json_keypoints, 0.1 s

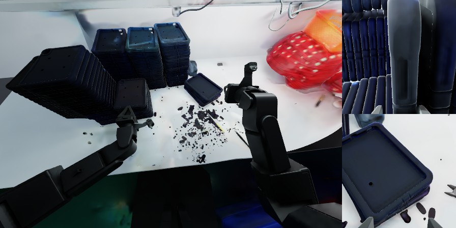R 549 -229 216, 84 0 -55, 0 -100 -1, 37. L 484 217 146, 98 17 -8, -8 0 -100, 25. Base. Camera 218 26 566, 50 0 -86, 0 -100 0
{"right": {"points": [448.5, -229.9, 281.0, 549.0, -200.8, 215.7, 549.0, -258.0, 215.3]}, "left": {"points": [366.1, 196.1, 155.7, 482.1, 216.6, 123.8, 485.7, 216.8, 168.4]}, "base": [0.0, 0.0, 0.000]}

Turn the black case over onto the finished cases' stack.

{"right": {"points": [448.6, -229.6, 281.1, 549.2, -199.9, 215.8, 549.2, -258.3, 215.4]}, "left": {"points": [344.3, 192.9, 157.9, 460.4, 213.6, 126.4, 463.8, 213.6, 171.0]}, "base": [0.0, 0.1, 0.000]}
